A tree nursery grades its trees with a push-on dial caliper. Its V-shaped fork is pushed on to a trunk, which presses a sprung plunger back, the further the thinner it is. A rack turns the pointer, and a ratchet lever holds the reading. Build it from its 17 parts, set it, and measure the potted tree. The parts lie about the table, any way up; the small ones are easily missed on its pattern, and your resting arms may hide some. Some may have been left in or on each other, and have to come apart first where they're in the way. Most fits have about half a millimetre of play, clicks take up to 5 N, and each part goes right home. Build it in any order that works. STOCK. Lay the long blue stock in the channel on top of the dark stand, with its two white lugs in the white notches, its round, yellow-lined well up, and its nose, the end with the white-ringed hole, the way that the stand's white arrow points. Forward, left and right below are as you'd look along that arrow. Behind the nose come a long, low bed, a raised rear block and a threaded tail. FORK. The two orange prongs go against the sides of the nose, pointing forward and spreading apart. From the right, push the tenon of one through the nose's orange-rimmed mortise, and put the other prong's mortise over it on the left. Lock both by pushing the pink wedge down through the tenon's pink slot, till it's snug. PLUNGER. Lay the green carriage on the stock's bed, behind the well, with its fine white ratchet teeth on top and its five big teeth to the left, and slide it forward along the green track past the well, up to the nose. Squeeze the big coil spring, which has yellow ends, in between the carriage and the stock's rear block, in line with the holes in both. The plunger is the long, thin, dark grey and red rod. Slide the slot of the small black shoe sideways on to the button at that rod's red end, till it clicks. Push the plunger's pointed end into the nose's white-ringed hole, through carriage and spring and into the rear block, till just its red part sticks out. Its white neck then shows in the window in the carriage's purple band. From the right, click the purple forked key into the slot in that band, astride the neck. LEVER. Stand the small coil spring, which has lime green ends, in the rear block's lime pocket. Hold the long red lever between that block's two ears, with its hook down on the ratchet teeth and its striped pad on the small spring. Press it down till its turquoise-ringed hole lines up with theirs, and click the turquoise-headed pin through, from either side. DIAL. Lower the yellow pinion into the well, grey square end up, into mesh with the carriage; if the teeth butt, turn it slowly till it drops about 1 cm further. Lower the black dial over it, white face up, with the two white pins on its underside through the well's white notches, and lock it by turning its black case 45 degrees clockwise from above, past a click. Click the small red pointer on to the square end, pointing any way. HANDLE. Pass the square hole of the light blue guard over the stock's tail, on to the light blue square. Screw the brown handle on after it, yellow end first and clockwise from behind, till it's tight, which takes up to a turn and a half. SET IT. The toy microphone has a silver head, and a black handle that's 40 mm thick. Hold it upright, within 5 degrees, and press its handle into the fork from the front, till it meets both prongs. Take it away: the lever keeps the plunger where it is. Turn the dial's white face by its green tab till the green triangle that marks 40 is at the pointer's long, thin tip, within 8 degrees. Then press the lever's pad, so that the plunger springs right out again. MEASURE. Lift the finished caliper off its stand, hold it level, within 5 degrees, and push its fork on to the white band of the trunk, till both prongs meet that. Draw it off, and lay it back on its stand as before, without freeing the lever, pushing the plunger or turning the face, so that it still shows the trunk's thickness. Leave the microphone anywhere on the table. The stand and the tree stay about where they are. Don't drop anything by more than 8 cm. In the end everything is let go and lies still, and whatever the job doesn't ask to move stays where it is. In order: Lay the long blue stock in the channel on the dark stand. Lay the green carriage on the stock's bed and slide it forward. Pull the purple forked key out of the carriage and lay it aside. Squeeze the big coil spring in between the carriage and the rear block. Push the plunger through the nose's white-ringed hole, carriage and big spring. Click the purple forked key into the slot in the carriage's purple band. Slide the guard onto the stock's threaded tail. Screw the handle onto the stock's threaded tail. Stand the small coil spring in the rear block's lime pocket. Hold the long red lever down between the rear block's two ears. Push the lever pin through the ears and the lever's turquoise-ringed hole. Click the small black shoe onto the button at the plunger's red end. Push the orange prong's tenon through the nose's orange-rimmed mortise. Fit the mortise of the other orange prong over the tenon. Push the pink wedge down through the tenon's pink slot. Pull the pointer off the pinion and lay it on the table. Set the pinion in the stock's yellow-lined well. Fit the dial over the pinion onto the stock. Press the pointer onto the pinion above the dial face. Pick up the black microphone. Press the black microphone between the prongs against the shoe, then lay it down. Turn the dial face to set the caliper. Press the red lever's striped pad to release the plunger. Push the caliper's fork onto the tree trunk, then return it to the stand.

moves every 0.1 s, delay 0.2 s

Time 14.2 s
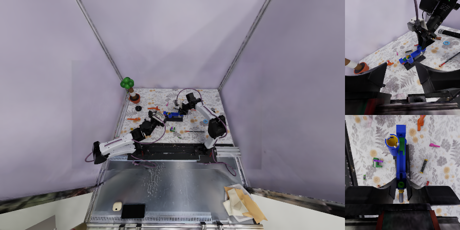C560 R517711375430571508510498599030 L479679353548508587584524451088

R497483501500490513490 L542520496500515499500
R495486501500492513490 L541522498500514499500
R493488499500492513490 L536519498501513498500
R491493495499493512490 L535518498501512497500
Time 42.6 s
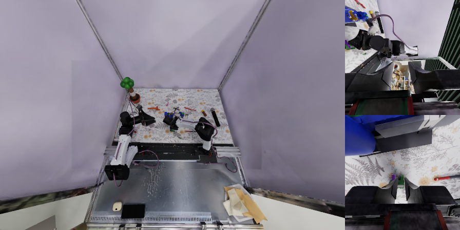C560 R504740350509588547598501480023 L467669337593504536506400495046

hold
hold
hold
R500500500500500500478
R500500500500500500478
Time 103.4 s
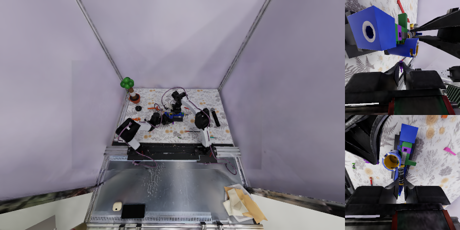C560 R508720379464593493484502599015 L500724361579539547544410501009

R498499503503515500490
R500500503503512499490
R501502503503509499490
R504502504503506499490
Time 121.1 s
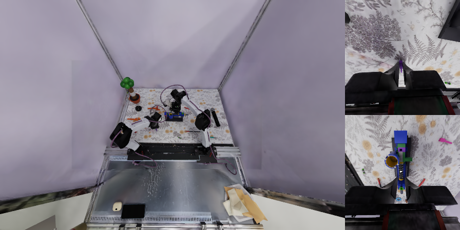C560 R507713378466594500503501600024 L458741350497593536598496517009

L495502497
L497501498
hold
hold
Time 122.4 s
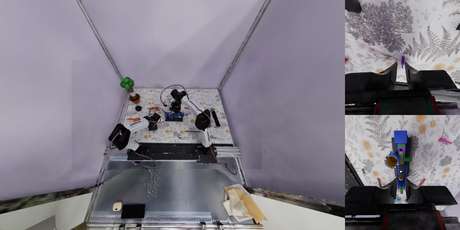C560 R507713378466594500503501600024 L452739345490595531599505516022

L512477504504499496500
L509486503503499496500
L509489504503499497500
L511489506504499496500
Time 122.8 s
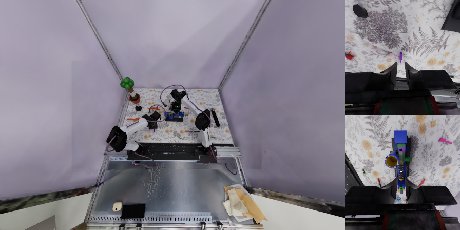C560 R507713378466594500503501600024 L454732345492594533599504515022

L511489506504499496500
L510490506504499496500
L507492505503499497500
L504495503
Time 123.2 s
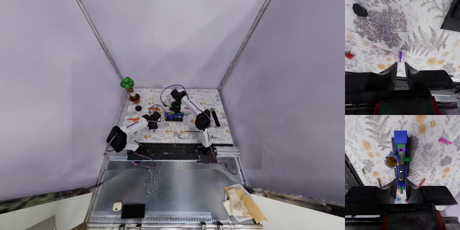C560 R507713378466594500503501600024 L454732345492594533599503515022

L502498502
hold
hold
hold
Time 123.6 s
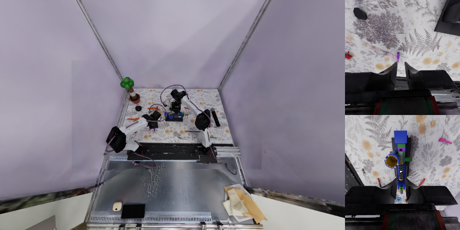C560 R507713378466594500503501600024 L456729346494593536599500516022

L504500501501505499505
L508499503503509497505
L512498504504513496500
L514498505505516495500
L517500502506521494500
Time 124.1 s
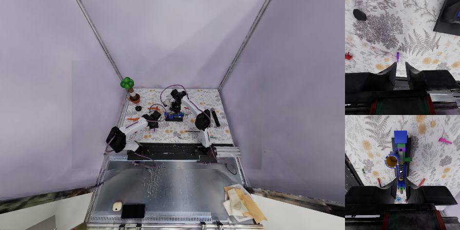C560 R507713378466594500503501600024 L457729347495593537599499514026

L519502500507525493500
L520504497507528493508
L522503497508529493508
L523502499508530492510
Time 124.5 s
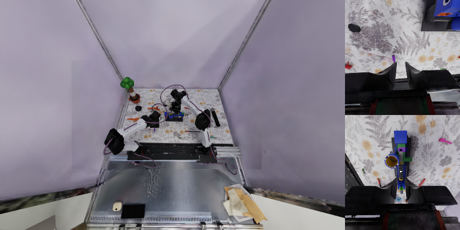C560 R507713378466594500503501600024 L461727349507590544600493498028

L524502499509531492505
L525502499509531492508
L526501499510531492505
L529500499510530491508
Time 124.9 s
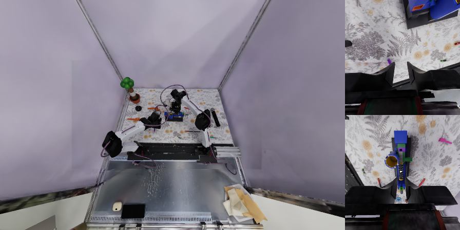C560 R507713378466594500503501600024 L466726348524585547596488474039

L530499498511530491505
L535498498511530490507
L538498498512530490500
L546497497511529490500
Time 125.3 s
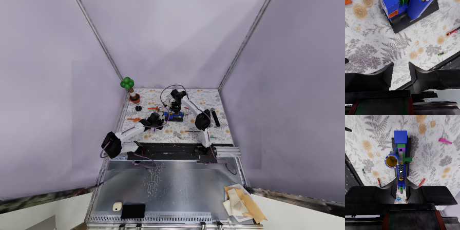C560 R507713378466594500503501600024 L473726349540579546586485451047

L551499496511527491500
L543502495508522493500
L545499496508521493500
L547495497508520492500
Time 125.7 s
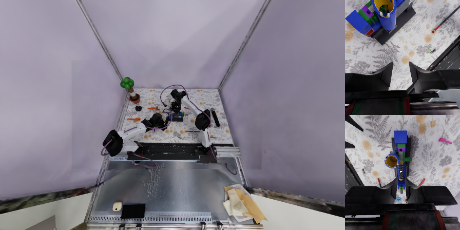C560 R507713378466594500503501600024 L484725348556572541571485431050

L552494497508521492500
L556491496509521491500
L557489497509521490500
L557490495509521490500
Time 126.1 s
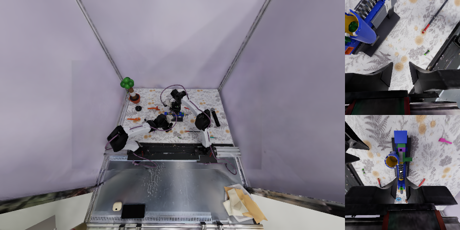C560 R507713378466594500503501600024 L495727346563570534558486420050

L558491495509522490500
L557492494509522491500
L556492493508522491500
L556491493508522491500
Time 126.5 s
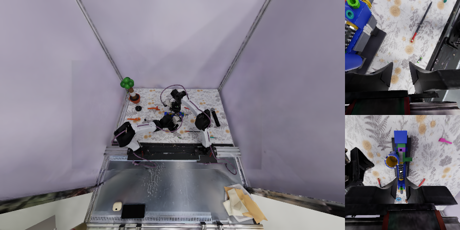C560 R507713378466594500503501600024 L510727344572565526544488411050

L555492492508522491500
L554493491508522491500
L553494490508522491500
L553495490507522491500
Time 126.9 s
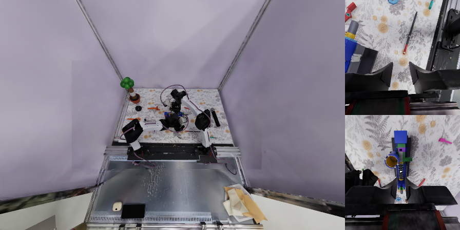C560 R507713378466594500503501600024 L525726343578561517528491404050

L548495491507520491500
L546495492506518491500
L540496493506517492500
L537497494505515492500
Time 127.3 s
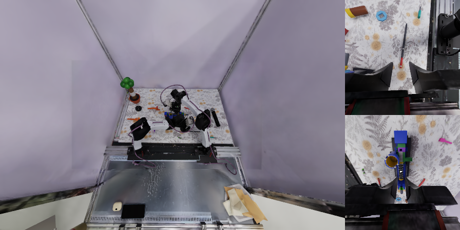C560 R507713378466594500503501600024 L539726341582556507512495401050

L527497495505512493500
L521502494503510494500
L518504494502508495500
L518505495502507496500
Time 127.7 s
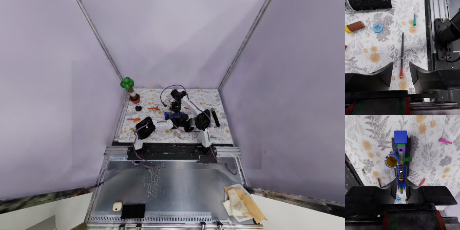C560 R507713378466594500503501600024 L548726341584553502503498400050

L517506496502507496500
L515504496502506496500
L514504496502506496500
L514504497502506495500
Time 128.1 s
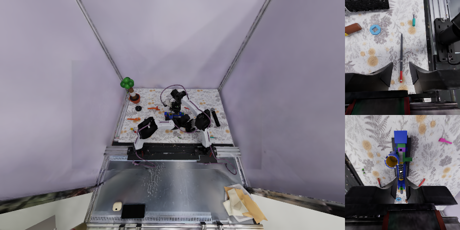C560 R507713378466594500503501600024 L551728340584554500501498400050

L515504497502506495500
L512502497502505495500
L510500497502505496500
L508497497502505496500
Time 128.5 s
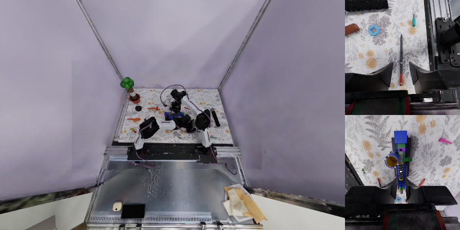C560 R507713378466594500503501600024 L553731340584554499501498400050

L508497497502505496500
L507498498502505496500
L507499498501505496500
L506500497501504496500
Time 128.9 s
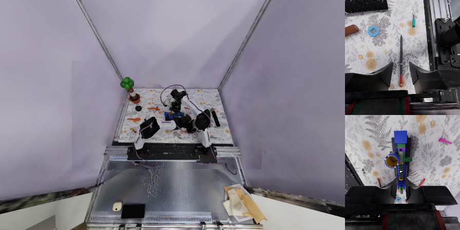C560 R507713378466594500503501600024 L554730340585553499500498400050

L505499498501503497500
L503498499501502498500
L501499499
hold
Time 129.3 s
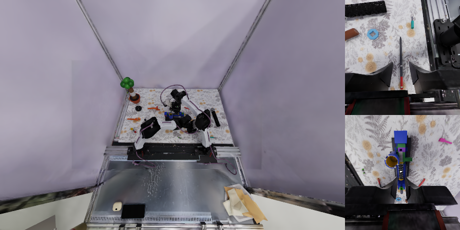C560 R507713378466594500503501600024 L556730340586551497497500400050

hold
hold
L499502500
L499502500
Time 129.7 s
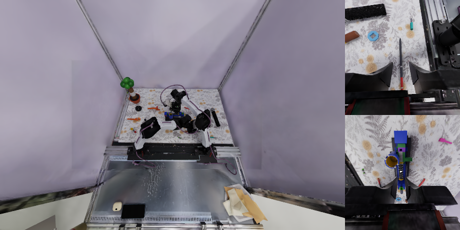C560 R507713378466594500503501600024 L556730339587550496496500400050

L498502500
L499501500
L499502500
L499502500
L498513499499499509484
L497524499498498517484
L497524499499498517488
L501521500500498515488
L503517501501499512489
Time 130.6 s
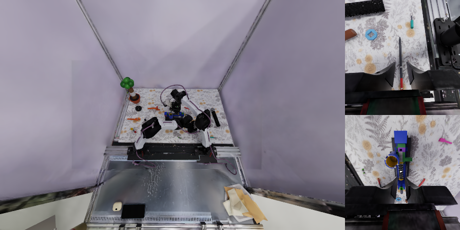C560 R507713378466594500503501600024 L557732339584554496496499400035

L506510503501499509492
L507508503501499505500
L504508502501499503500
L504508503
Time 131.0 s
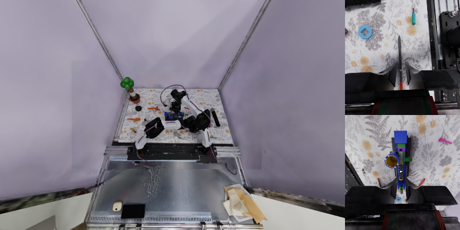C560 R507713378466594500503501600024 L560736339578562496496499400024

L504508502
L505507503
L504506502
L505506502
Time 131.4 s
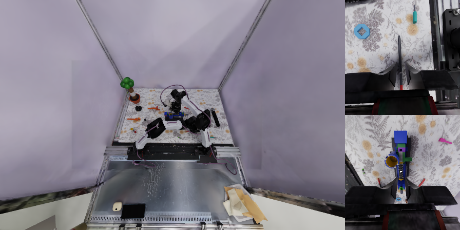C560 R507713378466594500503501600024 L561739339577563496496498400024

L504504502
L504501503
L503501503
L502501503
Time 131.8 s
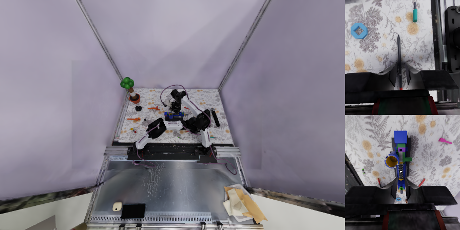C560 R507713378466594500503501600024 L562741339577564495496498400024

L502501503
L501501503
L501501503
L500501502
hold
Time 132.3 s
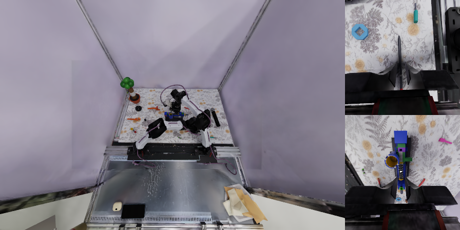C560 R507713378466594500503501600024 L563741339577563496496499400024

hold
hold
L499501500500500501476
L499501500500500501476
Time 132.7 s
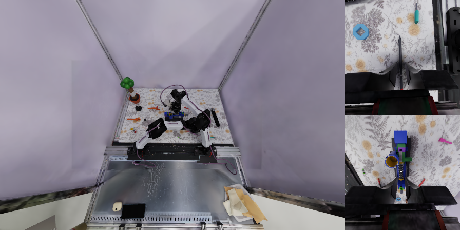C560 R507713378466594500503501600024 L563741339577563497496500400024

L499501500499500501486
L499501499499500501493
L499501499499500501493
L498501499499500501493
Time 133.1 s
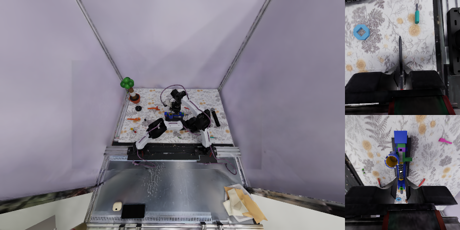C560 R507713378466594500503501600024 L563741339577563497497500400009

L498501499
L498501499
L498501499
L498501499
L498501499
L498501499
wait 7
L498492500
L497484500
L485474501501500500493
L475465503503500498492
L476466504504500497492
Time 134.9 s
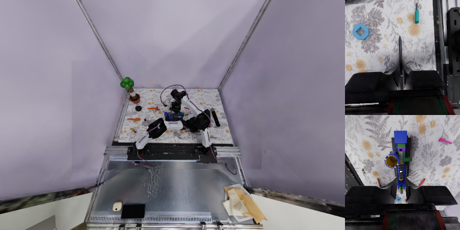C560 R507713378466594500503501600024 L563741339576565497497499400009

L473463505505501494492
L472464508506502492492
L466468506506502493492
R501500499 L466467508507503492492
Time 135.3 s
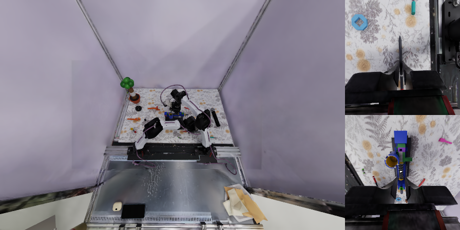C560 R507713378466594500503501600024 L553737337573568496497498400009

R502500498500499499500 L468466510508503490492
R503501497 L466469510508503491492
R511493495500498498500 L465472513508503491492
R520485493501497497500 L467473515508504491492
